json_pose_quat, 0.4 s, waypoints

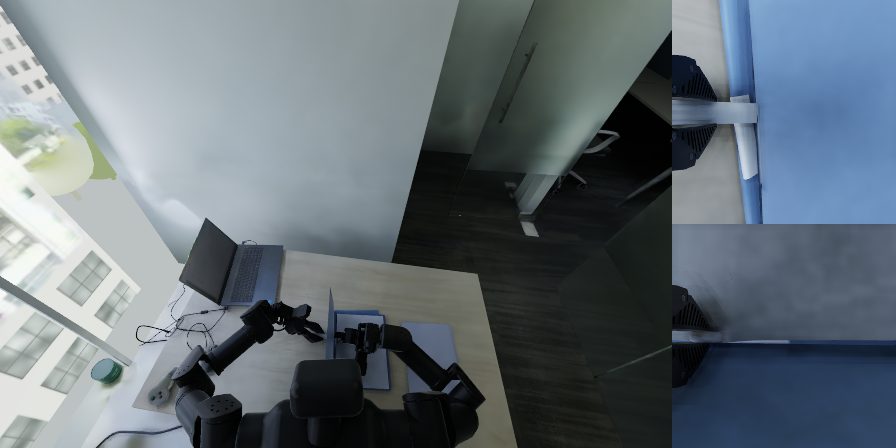R 385 -58 38, 37 37 -85, 6 91 42, 10. L 395 24 22, -9 -66 -75, -99 14 0, 20. Camera -80 -13 1254, 67 -3 -74, -4 -100 1
{"right": {"position": [0.385, -0.058, 0.038], "rotation": [0.177, 0.071, 0.960, 0.206], "gripper": 0.010}, "left": {"position": [0.395, 0.024, 0.022], "rotation": [0.269, 0.610, -0.707, 0.235], "gripper": 0.020}}

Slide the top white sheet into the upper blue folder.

{"right": {"position": [0.386, -0.058, 0.037], "rotation": [0.178, 0.076, 0.960, 0.205], "gripper": 0.024}, "left": {"gripper": 0.000}}
